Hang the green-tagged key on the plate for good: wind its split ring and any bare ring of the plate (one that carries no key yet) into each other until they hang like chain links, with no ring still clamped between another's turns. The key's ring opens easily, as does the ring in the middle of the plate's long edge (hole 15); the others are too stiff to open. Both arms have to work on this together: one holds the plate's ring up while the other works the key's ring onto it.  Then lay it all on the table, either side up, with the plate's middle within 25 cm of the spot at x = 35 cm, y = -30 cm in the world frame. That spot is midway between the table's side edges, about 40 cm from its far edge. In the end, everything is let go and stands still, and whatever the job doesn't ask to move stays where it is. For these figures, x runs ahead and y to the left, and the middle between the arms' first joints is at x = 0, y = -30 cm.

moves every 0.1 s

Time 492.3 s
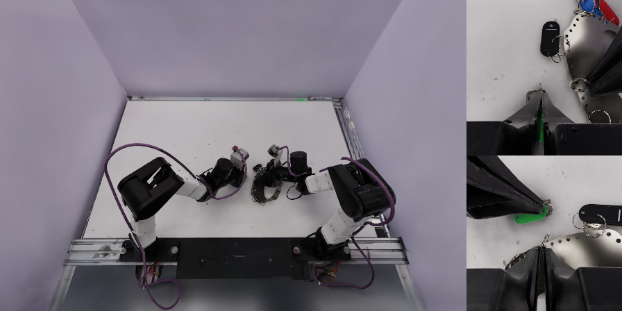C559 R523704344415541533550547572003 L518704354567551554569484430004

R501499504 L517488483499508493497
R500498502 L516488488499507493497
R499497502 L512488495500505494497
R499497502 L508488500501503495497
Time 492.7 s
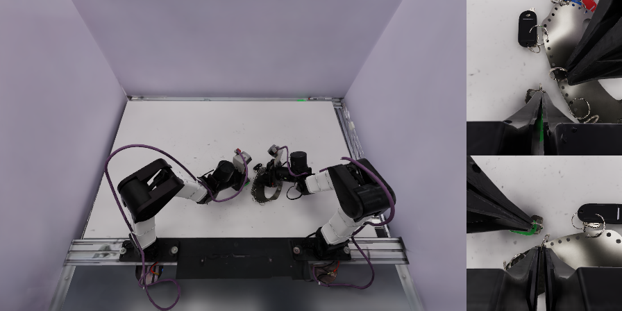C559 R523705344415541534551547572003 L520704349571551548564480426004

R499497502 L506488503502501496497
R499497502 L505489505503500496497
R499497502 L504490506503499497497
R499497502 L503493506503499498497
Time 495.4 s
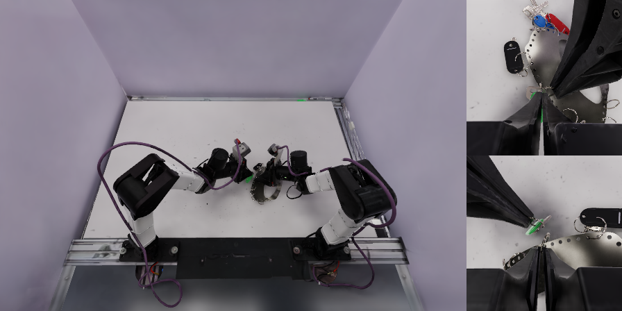C559 R523703345415540534550546573003 L523695353585542533546472416004

L498521489490518501497
L498522489490518501497
R501500499 L497521488489518501497
L497521488489518501497
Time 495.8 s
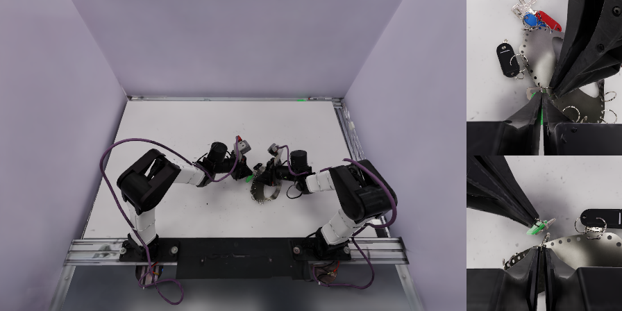C559 R523703345415540534550546573003 L524696353589541520535468412004

L497520487489518501497
L497520487490514501497
L495521486491510502497
L495521485492507503497
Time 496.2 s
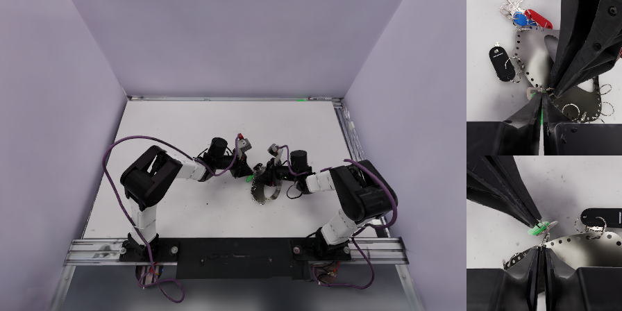C559 R523703344415541533551546573003 L525696353591540510525465410004

L495520488493505503497
L495520490493504503497
L495519490493503503497
L495517492494503503497
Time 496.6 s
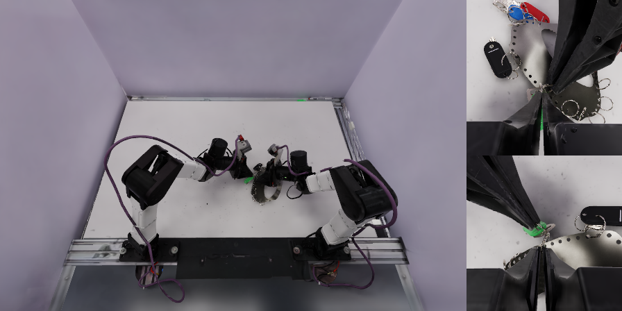C559 R523703344415541533551547572003 L524698352591541507523463410004

R500498502 L495513493496502503497
R499498502 L497509493497502502497
R499497503 L499505494
R499497502 L501502496
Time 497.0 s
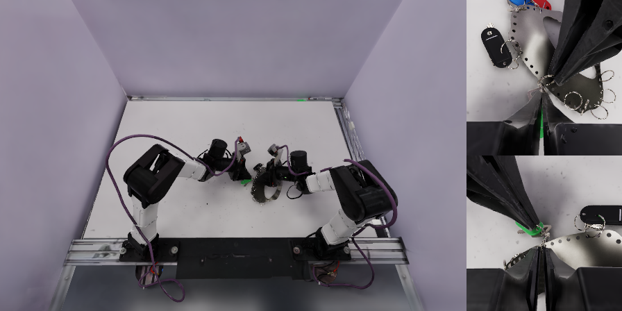C559 R523703344415541533551547572003 L523701350590543504523460411004

R499498502
R499498501
hold
L500498501
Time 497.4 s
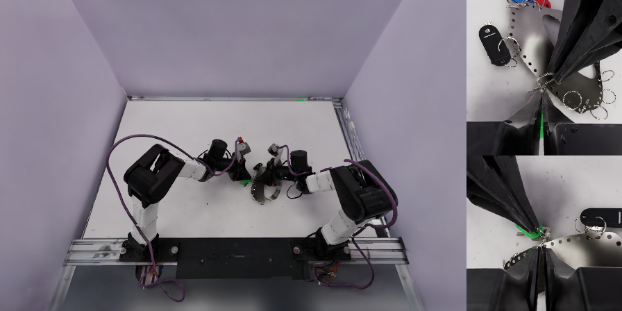C559 R523703345415541534551546573003 L523701350590543504523460411004

L500498501
L500498502
L500499502
L500499501
L500499501
hold
L500499502
L500499502
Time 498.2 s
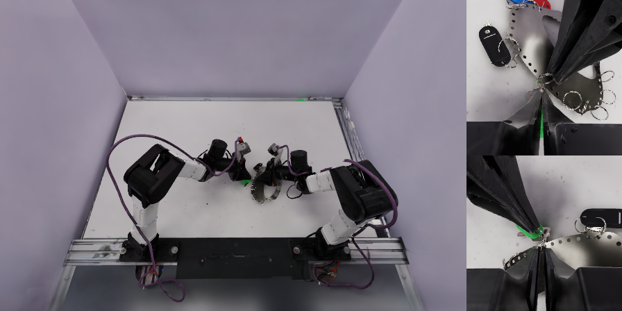C559 R523703345415541534551546573003 L523701350590543504523460411003

L501499502
L501499502
L501499502
L501499502
L501499502
L501499502
L501499502
L501499502
L501499502
L501499502
L501499501
L501499501
L501499501
L501498502
L501499501
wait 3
L500500502
L500501503
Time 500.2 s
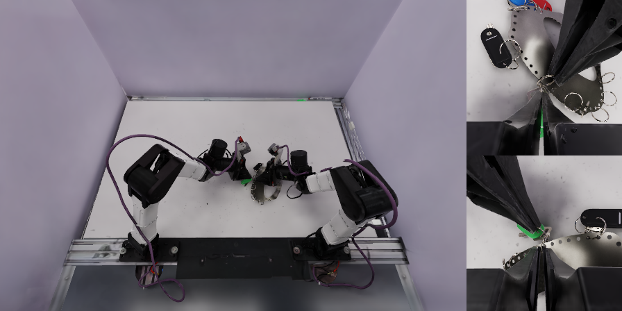C559 R523703345415540534551546573003 L523701351590543504523461411003

L500502503
L500503503
L500504502
L500503502
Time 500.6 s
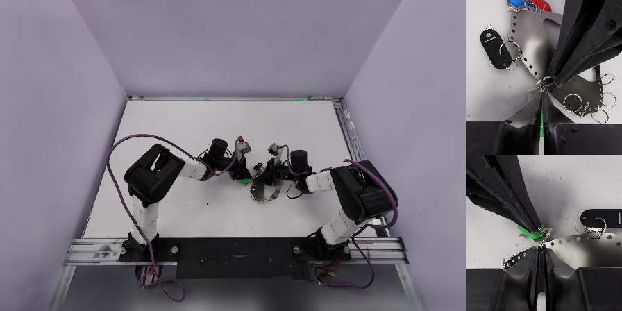C559 R523703345415541534551546573003 L523701351590543504523461411003

L500503501
L500503501
L500503501
L500503501
L500503501
L500502501
hold
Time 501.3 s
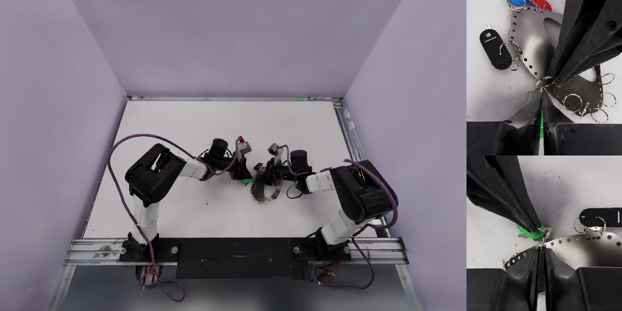C559 R523703345416541534552546572003 L524701351590543503522460411003

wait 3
L498501502
L498502502
L497502503
L496502504
L496502504
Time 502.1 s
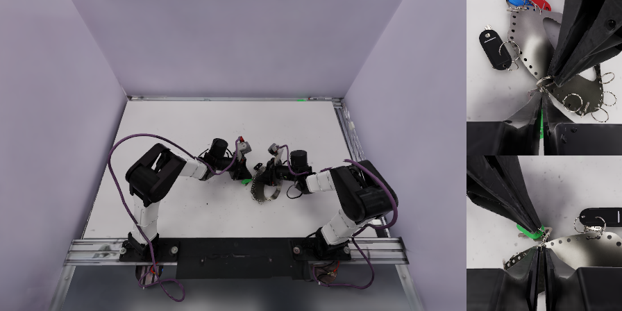C559 R523703345416541534552546572003 L524701351590542503521461411003

L496502504
L496502504
L496502504
L497502504
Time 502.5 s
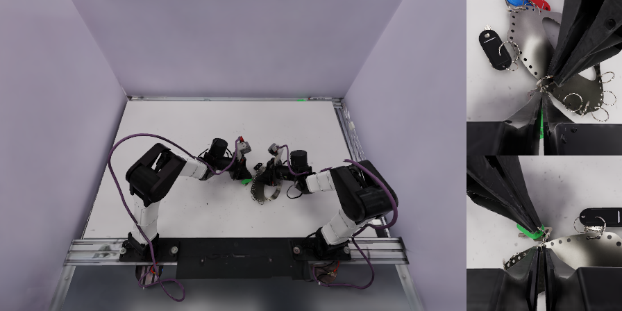C559 R523703345416541534552546572002 L524701351591542502520460410003

L497502504
L497502503
L497502503
L498502503
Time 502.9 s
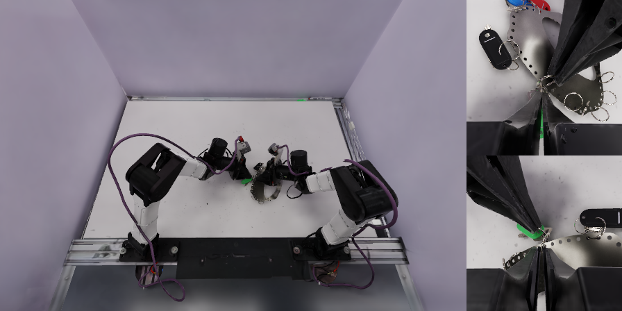C559 R523703345415541534551545573002 L523701351591542502520460411003

L498502502
L498502502
L498502502
L498502502
L498502502
L498502502
L498502502
L499501502
L499502502
L499502502
L498502502
L497502503
L497502504
L497502505
L497502505
L497502505
R500502498 L498500505
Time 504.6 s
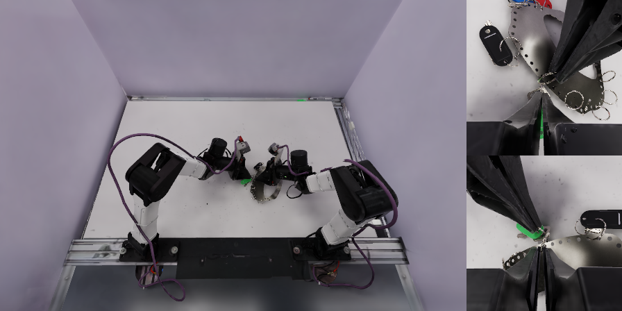C559 R523703345415540535551545573002 L523702351590543502521459411003

R500502498 L499500505
R500502498 L499500504
R500502498 L499500504
R500502498 L499500504
R501502498 L499500504
R500502498 L499500504
R500502498 L499500504
R500502498 L499500504
R500502498 L499500504
R500502498 L499500504
R501501499 L499500504
R501501499 L499500504
R500501498 L499499505
R500501498 L500499505
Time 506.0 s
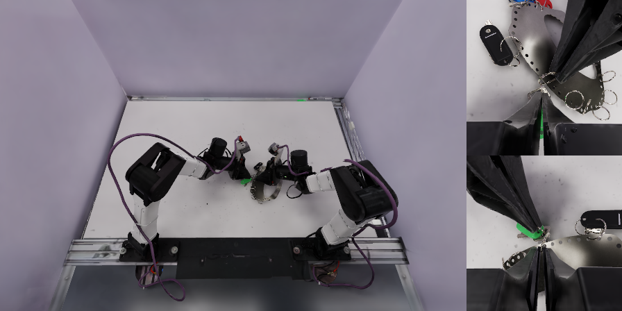C559 R523703345415540535551545573002 L523702352590543501521459411003

R500501499 L500498506
R500501499 L500497507
R501501499 L500497508
R500501499 L500496508
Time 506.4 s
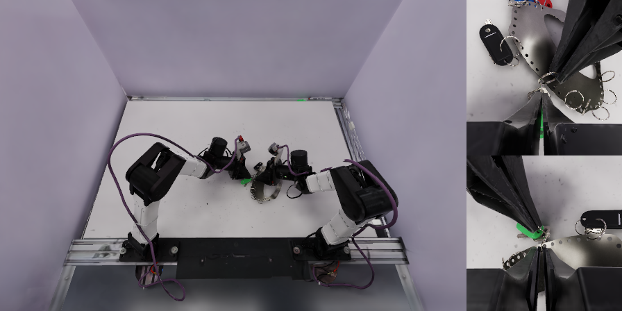C559 R523703345415540535551545573002 L523702352590543501521458412003

R500501499 L500496508
R500501499 L500496508503498499497
R501501499 L500496508503498499497
R500501499 L500496508503498499497
L500496508503498499497
L500496508503498499497
L500496508503498499497
L500496508503498499497
L500496508503498499497
L500496508503498499497
L501496508503498499497
L500496508503498499497
L500496508503498499497
L500496508503498499497
L500496508503498499497
L501495508504496501497
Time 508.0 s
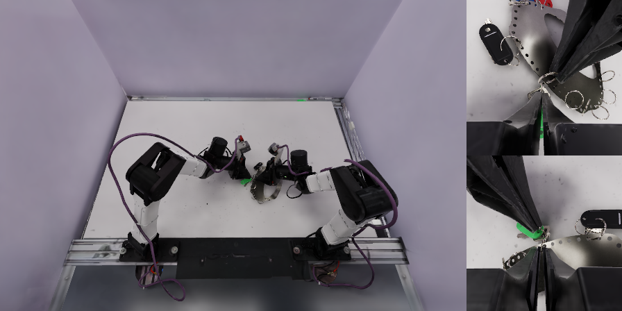C559 R523703345415540534551545573002 L523702352590544500521458412004

L501495508505493503497
L501494508507490505497
L501494509508488506497
L501492510509485507497
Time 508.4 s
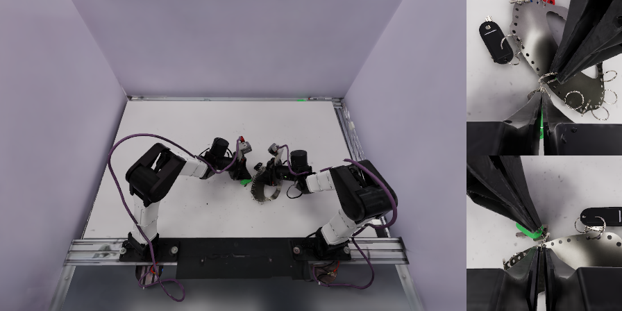C559 R523703345415541534552546572002 L523703351588547503524459412004

L500491510510484507497
L499491510510484508497
L499491511510483508497
L499491511509486505497
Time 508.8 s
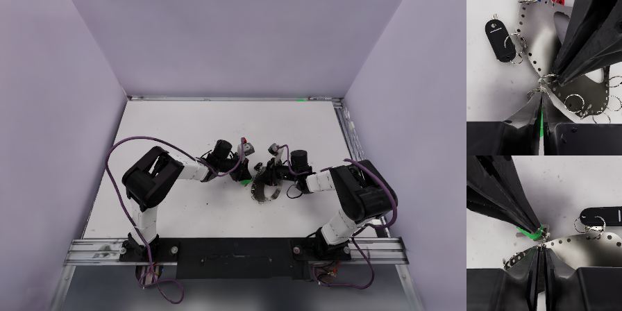C559 R523703345416541534552546572002 L524702351584553512534465413004

L498492511508488503497
L498492511506491501497
L498492511506491501497
R499498500 L498492511506492501497
